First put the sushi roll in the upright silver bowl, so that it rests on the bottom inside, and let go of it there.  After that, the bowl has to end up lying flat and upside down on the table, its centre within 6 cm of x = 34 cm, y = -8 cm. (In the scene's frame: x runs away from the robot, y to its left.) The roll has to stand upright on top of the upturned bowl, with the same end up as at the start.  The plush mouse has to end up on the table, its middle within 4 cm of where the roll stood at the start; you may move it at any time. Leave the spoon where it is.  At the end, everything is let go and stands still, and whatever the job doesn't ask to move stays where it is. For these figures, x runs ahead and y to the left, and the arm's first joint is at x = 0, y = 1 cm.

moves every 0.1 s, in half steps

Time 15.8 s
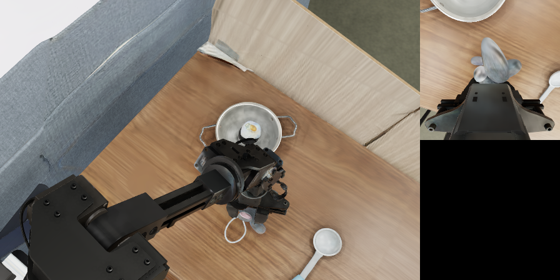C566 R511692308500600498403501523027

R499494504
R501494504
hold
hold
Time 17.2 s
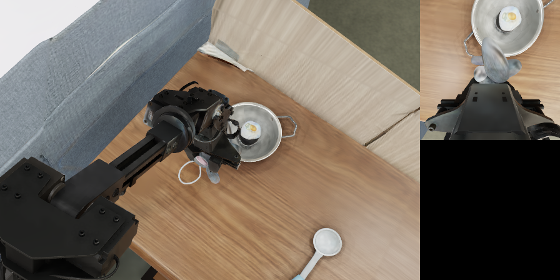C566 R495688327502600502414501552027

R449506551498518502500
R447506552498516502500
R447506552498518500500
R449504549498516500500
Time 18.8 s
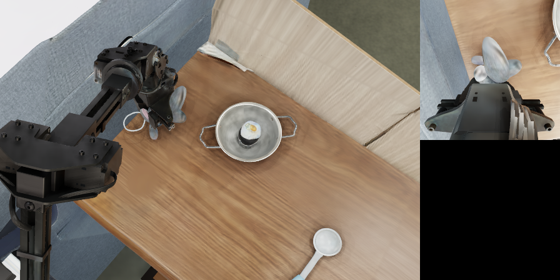C566 R476697347501600501437500577027

R500522500
R500516500500502500530
R498512500500500500530
R500508500500500500521
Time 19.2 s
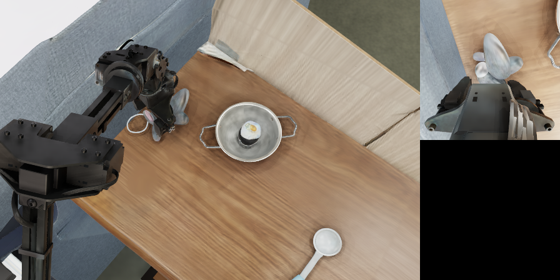C566 R476699347501600501437500578053

R500508500500500500505
R500508500
R500508498
R500508500
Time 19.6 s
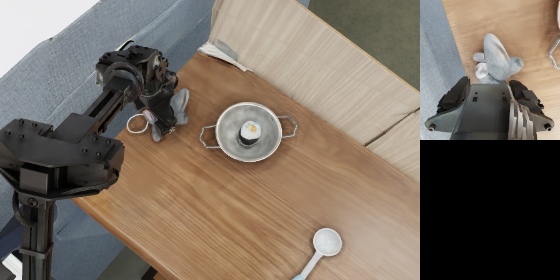C566 R476699347501600501437500578055

R500504500
hold
hold
hold
R502466500500496500494
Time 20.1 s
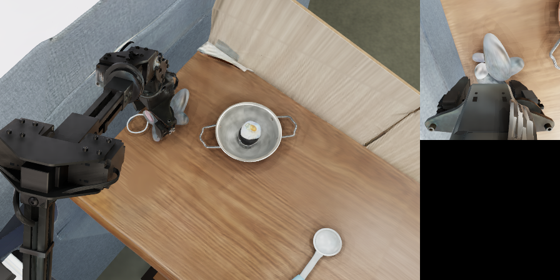C566 R476700347500600500437500578055

R504430499500492500494
R537422492500480500495
R574426493506470499500
R587456484504476499500
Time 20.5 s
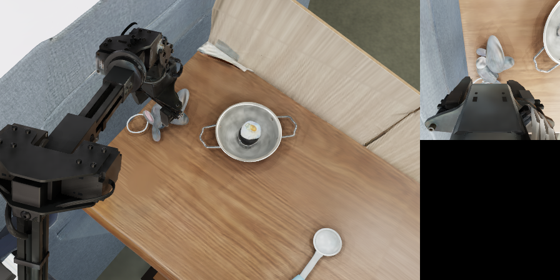C566 R478690347500600499424501565050

R594478479500484500500
R587486478500486500500
R580490481500484500500
R574496481498484500500
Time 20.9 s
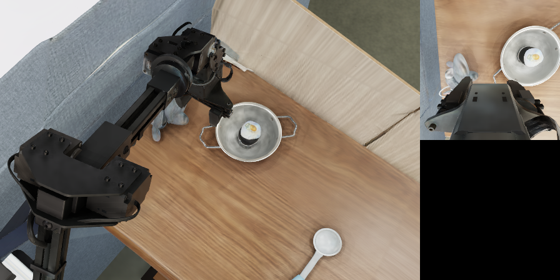C566 R495686344502600501416501554050

R570496484500486500500
R554498483500492500500
R540510486498492500500
R532516487496490501500
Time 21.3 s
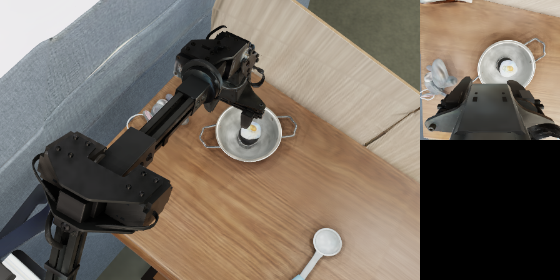C566 R505685342503600502411501546050

R528518488496492503500
R524514489498494502500
R522510489498496500500
R520508490498496500500
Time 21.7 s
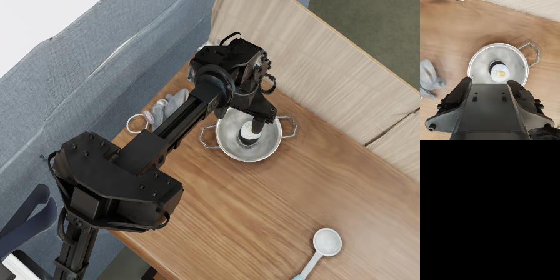C566 R509688341502600501409502542050

R519508492500494500500
R519510492
R519508492498496500500
R515504493
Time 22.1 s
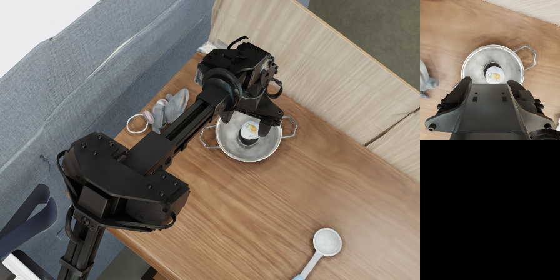C566 R511689341502600501408502539050

R509502494
R507502494
R505502495
R505500495
R507500494
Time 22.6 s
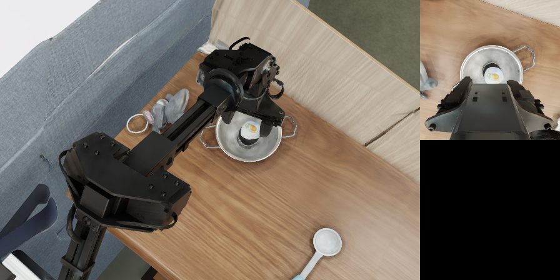C566 R511689341502600501408502538050

R505500495
R504500497
hold
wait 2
R500518500
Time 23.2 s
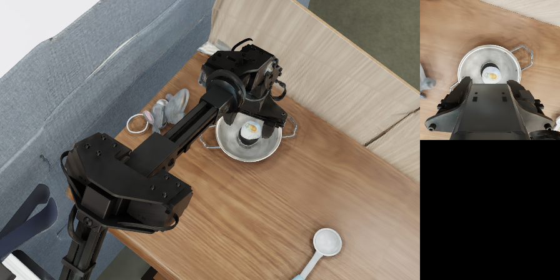C566 R512690340502600501408502539050

R499536504
R500544502
R498542500
R498528500
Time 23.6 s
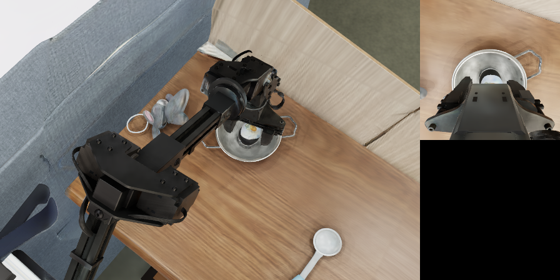C566 R512697340502600500408502538050

R498520500
R498512500500500500468
R500504500500500500468
R498502500500500500480
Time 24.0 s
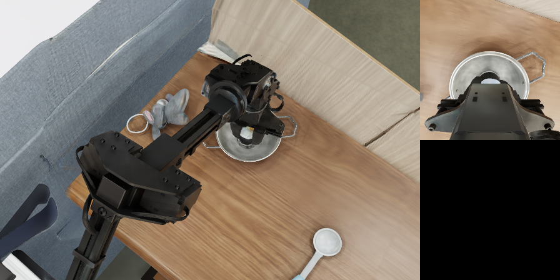C566 R512699341502600500408502538023

R500502500502500500495
R498502500500500500495
R498500502500500500495
R498484500500500500505
R498468498
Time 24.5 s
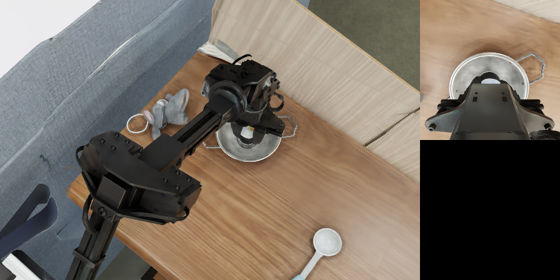C566 R513699341503600501408502538023

R494444493
R491432487
R495446495
R498474500
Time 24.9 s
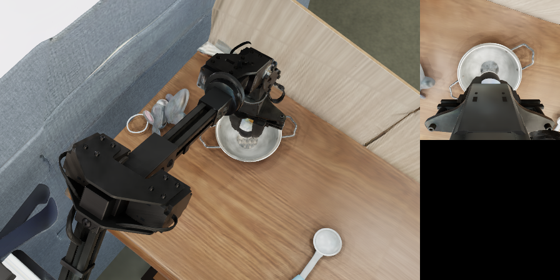C566 R512690339502600501408502538023

R498494498
hold
R498496498
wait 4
R483498477500498500507
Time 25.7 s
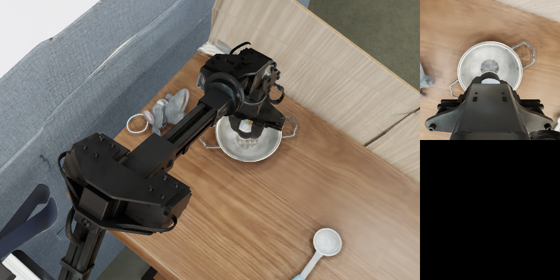C566 R511690338501600500408502538022

R464496452
R464494452502496500500
R462492453
R460494447502494500500
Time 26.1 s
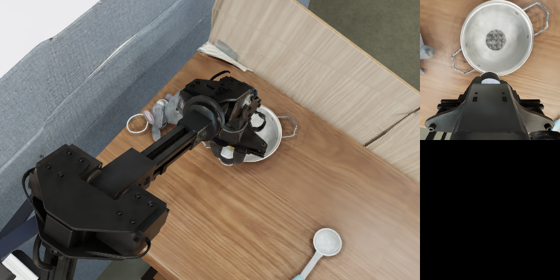C566 R504690327501600499407501537022

R459494447502494500500
R459500447
R459504447502496498500
R461504451502494500500
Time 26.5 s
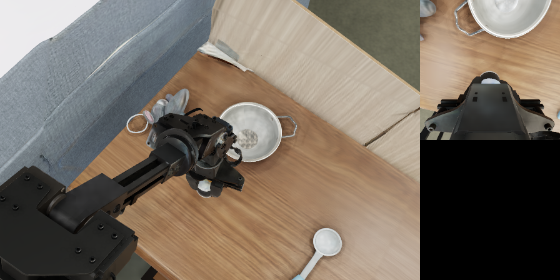C566 R497691317500600499407501536022

R478502472
R489514486
R492528491502496498500
R491530487
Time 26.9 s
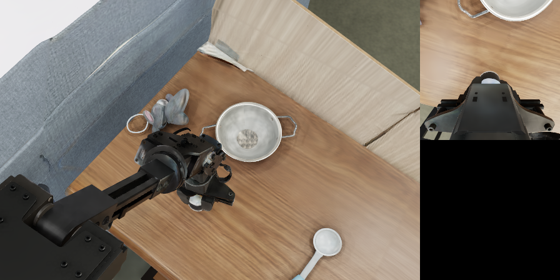C566 R494693312502600501406501534022

R490526492
R495522497
R498522500
R498522500
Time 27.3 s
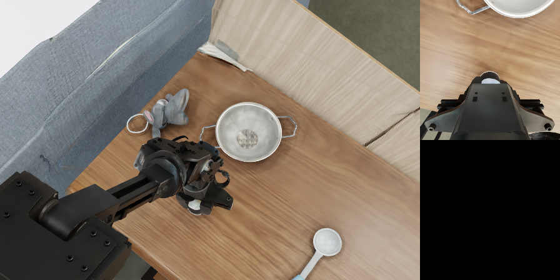C566 R493695312502600502406501534022

R498520500
R498520498
R498520498
R498514500500498500532
